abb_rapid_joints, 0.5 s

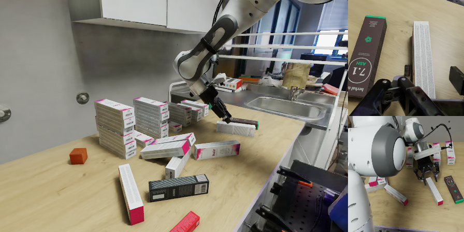R joints -3 30 -6 -103 -21 94 -26, 457 -165 70, -64 -29 -72, -42 91 0, 59. Camera 135 569 365, 62 -70 -35, -75 -66 2
MoveAbsJ [-3.2,30.1,-5.6,-103.2,-20.6,94.1,-25.5], vmax, fine, tool0;
g_MoveTo 59.5;

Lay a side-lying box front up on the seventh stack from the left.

MoveAbsJ [-2.9,30.1,-6.1,-102.7,-21.0,94.3,-26.3], vmax, fine, tool0;
g_MoveTo 59.7;
